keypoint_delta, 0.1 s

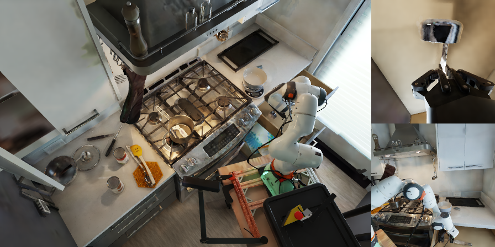R 732 1660 1074, 4 97 24, -63 -16 76, 15. Camera 1517, 0 87 49, 100 0 0

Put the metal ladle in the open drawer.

R503513505491497517510501494
